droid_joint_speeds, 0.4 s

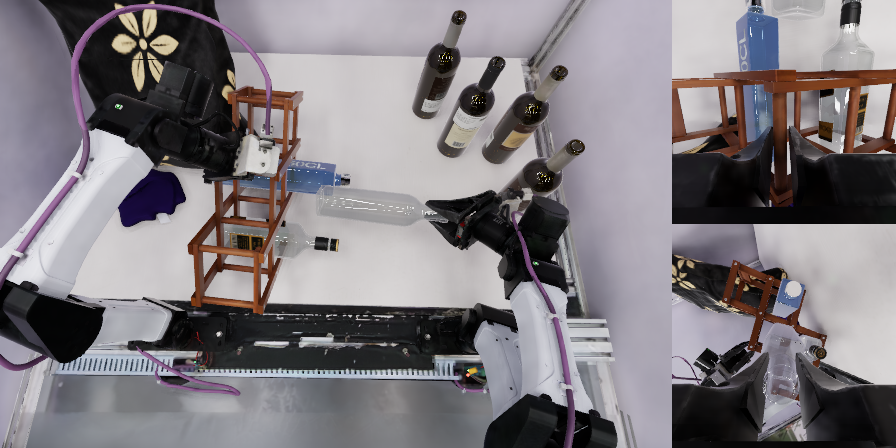R joints -17 47 19 -11 -51 72, 234 -214 160, 69 61 -39, -45 -7 -89, 28. L joints -20 85 82 -66 31 74, 281 138 219, 11 -59 -80, -97 11 -21, 12. Camera -32 -23 830, 33 0 -94, 1 -100 0

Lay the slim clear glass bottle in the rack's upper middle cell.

[0.23, 0.54, -0.13, 0.64, 0.15, 0.33, 1.00, 0.00, 0.00, 0.00, 0.00, 0.00, 0.00, 1.00]
